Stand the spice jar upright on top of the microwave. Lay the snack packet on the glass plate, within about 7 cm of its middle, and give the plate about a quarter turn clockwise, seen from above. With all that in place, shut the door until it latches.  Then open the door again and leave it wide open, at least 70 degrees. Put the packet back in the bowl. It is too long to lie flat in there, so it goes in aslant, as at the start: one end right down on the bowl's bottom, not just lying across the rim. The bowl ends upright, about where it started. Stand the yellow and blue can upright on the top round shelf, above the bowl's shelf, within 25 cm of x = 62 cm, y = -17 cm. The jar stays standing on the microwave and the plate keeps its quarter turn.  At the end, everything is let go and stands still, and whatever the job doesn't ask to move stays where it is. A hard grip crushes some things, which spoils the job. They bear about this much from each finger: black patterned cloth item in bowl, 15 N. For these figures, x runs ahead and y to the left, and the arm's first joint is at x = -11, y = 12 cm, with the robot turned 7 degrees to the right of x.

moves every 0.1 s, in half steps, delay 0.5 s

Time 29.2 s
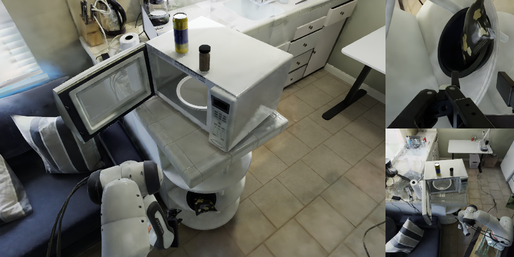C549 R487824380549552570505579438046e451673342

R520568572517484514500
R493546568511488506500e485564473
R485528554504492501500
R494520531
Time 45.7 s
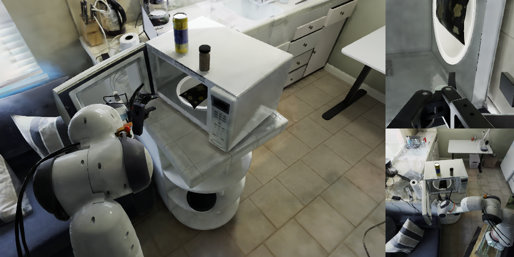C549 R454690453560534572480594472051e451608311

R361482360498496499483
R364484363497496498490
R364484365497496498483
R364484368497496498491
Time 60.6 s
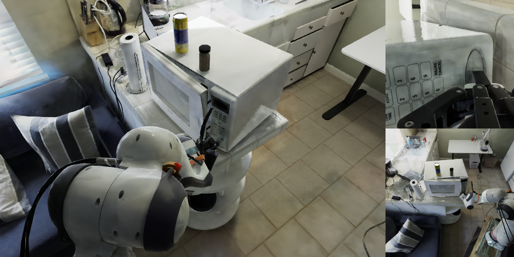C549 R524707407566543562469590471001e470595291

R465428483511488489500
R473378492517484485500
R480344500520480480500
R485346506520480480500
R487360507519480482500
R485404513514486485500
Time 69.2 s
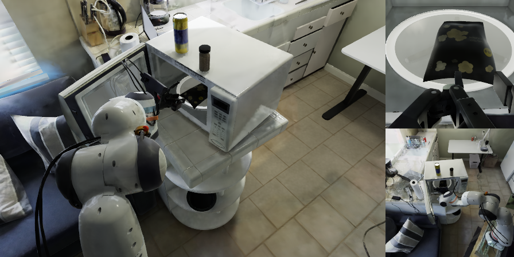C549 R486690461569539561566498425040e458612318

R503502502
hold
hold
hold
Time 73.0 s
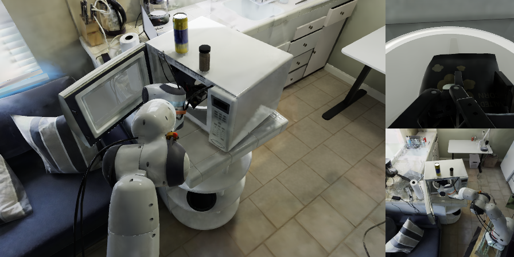C549 R514697484571539558563500422040e469634335

R460516408496488499500
R463516408497488500500
R463516408497488500500
R463516408496488502500e474440442
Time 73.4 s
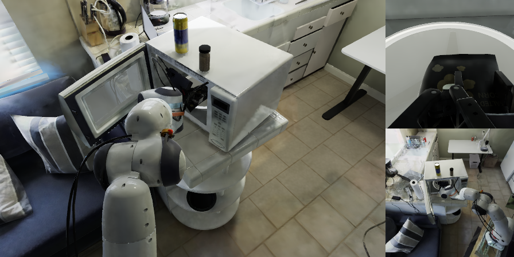C549 R509697477570538561565500424040e466626330

R473516428494490501500
R479516448494492501500
R487518467497494500500
R492518481497494500500
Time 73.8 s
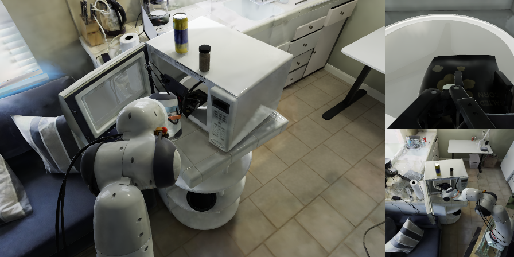C549 R505697468568538563568500426040e464619325

R495484486498494499500
R494450488498494499500
R477438477514502511500
R463432466529510525500
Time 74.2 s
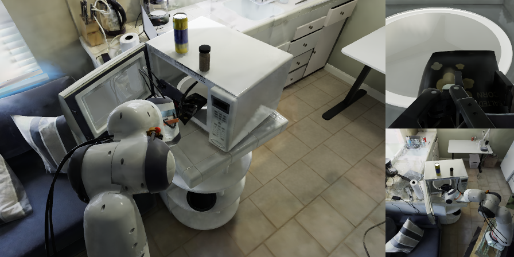C549 R502697460567539563569500428040e462612319

R436448445554522545500
R420464427573532560500
R405472413588540569500
R399476408594542574500
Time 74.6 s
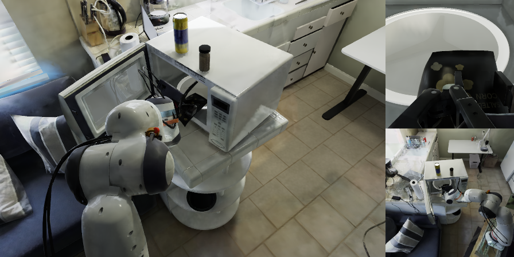C549 R501695459566539564569501428040e462611317

R426476426572532554500
R438490433572532554500
R449506442577534558500
R468548460578536559509
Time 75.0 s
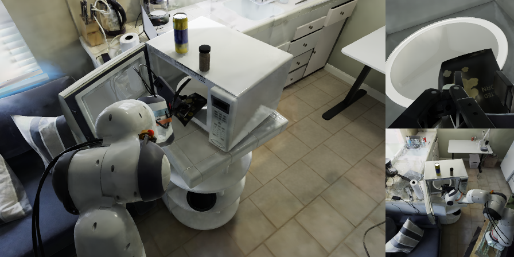C549 R491688452565536567553541426040e460605309

R480584477575536556509
R495598493564532548510
R501600508556528539500
R502566517538516522500
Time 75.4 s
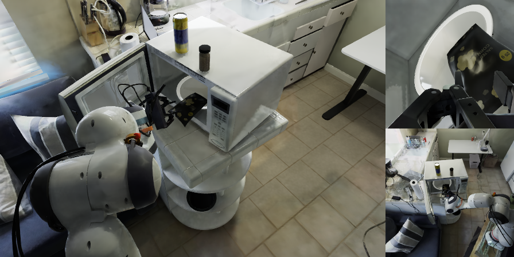C549 R480688443567532567525575439040e457602304

R499530524525508510500
R495502529514502501500
R495486529510500497500
R495486526505498497500
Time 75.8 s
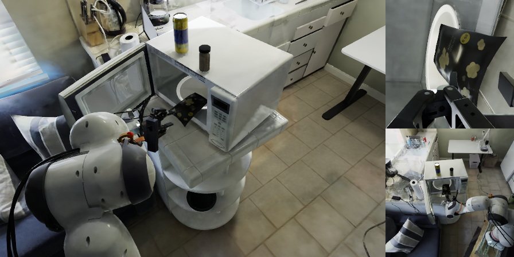C549 R477699436570530564489594468051e454603306

R496488522505498497500
R496494518504498495500
R497500513
R498504506
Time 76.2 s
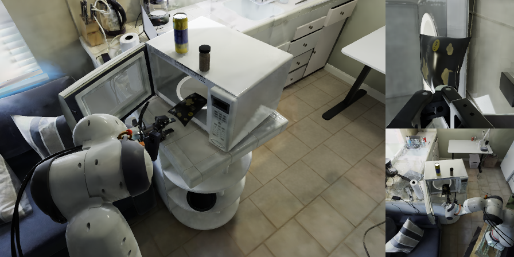C549 R477706436572529563479596480053e452607311

R498504503
hold
hold
R501496498
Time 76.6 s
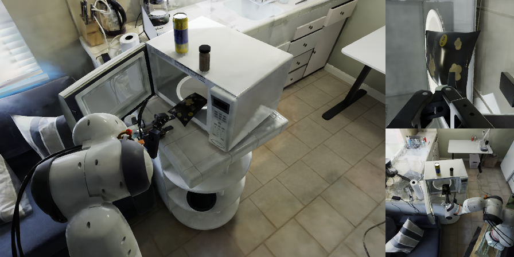C549 R477705438572527564480596482053e452607311

R502496497
R502496497
R502498497
R502498497
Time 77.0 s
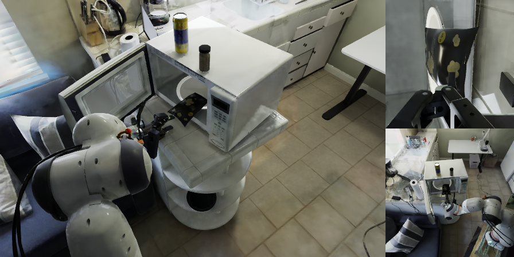C549 R477706439572526564481597482053e451608312

R502498497
R502498497
R502498497
R502498497
R502498497
R502498497
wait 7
R509500517
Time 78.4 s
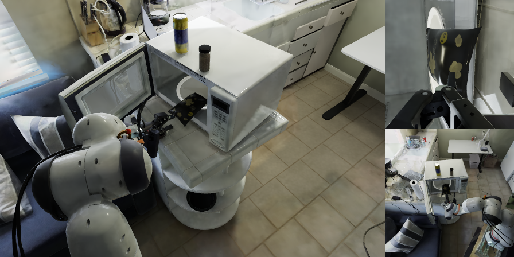C549 R477705439572526564481597482053e451608312

R520500533499502502500
R533500546
R541504558
R548510565
R548516568
R547518570
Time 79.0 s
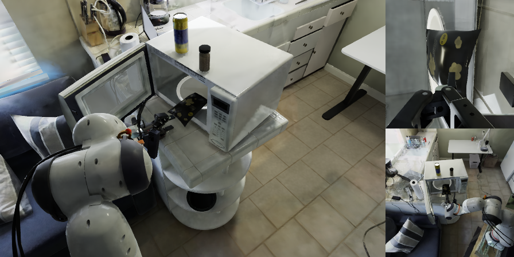C549 R478705439572526564481597482053e451608312

R545520569
R528518558
R515518545
R501516534
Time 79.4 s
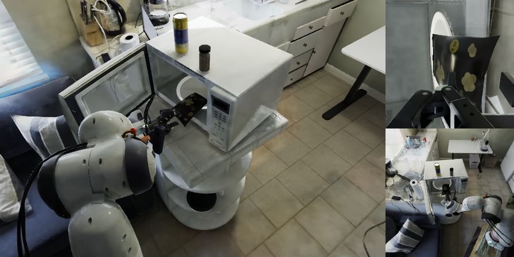C549 R484703443573526563480597483053e453609313

R496516528
R496496525
R494478523
R495462519500500497493
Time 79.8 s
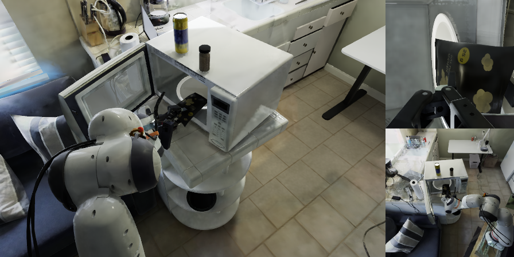C549 R491703449573526563480596483053e455611317

R496452512502500497493
R494444501506502492479
R492440494510502487484
R492454491510502487487
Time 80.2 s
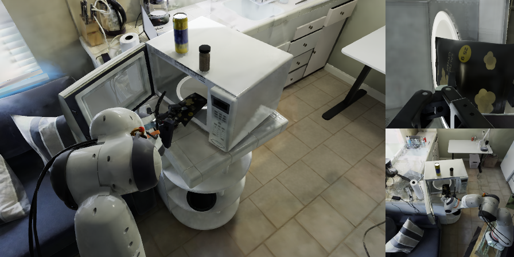C549 R491702451573526564481597483053e455612318

R493472489505502491500
R495488486502502494500
R500492487
R501494488
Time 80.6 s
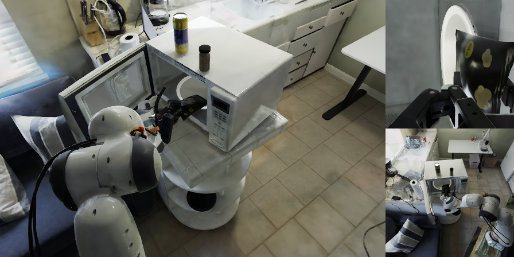C549 R490695453573523565483597485033e455611317

R500492490
R497494490
R498494493
R499496494
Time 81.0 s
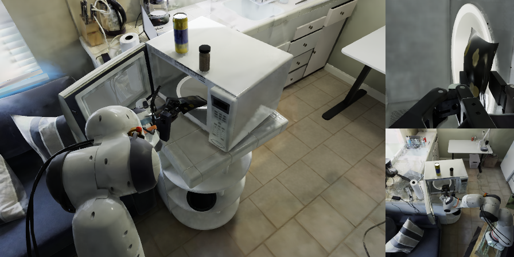C549 R489693453573520565486598487029e455610316

hold
hold
hold
hold
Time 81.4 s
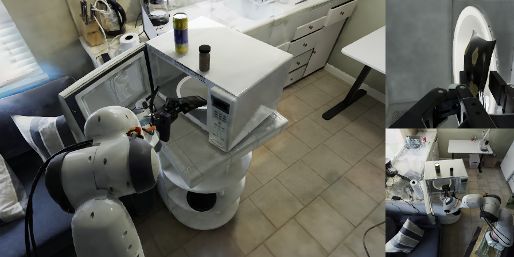C549 R489692452574518565487598487029e454610315

hold
hold
hold
hold
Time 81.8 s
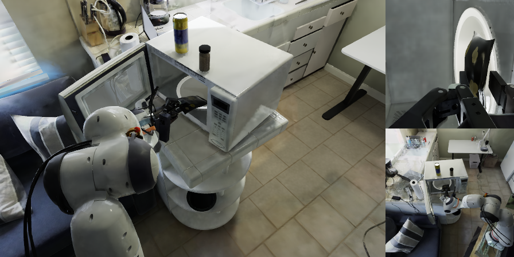C549 R490692451574518564487598487029e454610315

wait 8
R499502502500500500489
R500500503500500500489
R500500503500500500492
hold
R496476499
R492454497
R467438474495500506500
R441428452491500511500
